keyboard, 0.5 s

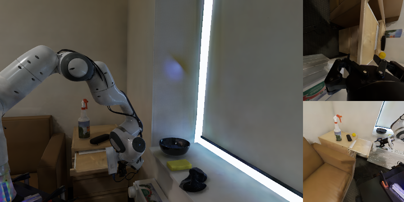R -184 557 1107, -40 63 66, -22 -77 60, 89. Camera 554, 0 16 99, 100 -3 0

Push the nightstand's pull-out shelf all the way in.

> a44 f6 w10 i7 e6
